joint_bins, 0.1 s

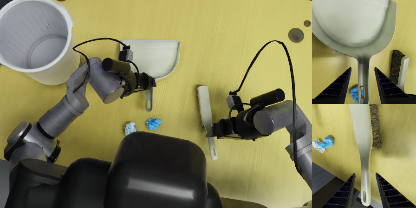R joints -25 -63 35 -108 -88 73 -67, 247 -182 81, -11 48 -87, 14 -86 -49, 46. L joints -25 27 -24 -108 41 81 32, 372 62 74, 27 -38 -88, 25 -86 45, 53. Camera 80 -23 1300, 19 4 -98, 19 -98 0

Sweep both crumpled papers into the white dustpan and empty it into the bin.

128 130 129 129 130 127 128 114 128 127 127 130 127 126 129 128
